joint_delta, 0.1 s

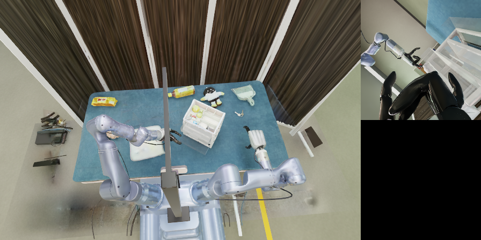R joints 3 -63 1 -93 -89 85 -6, 314 -424 198, 40 40 -83, 89 3 45, 105, tips -16 73 137, -22 164 138, -26 84 88, -42 83 81, -55 84 64. L joints -96 -62 -6 -112 -37 21 -7, 327 -34 204, -16 -98 -13, 75 -3 -66, 98, tips 30 73 133, 45 158 136, 36 81 79, 48 81 65, 66 80 60. Camera -177 -32 1308, 50 -1 -87, -6 -100 -2

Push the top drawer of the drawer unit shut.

L442475545577443439518506t500501500i500500500
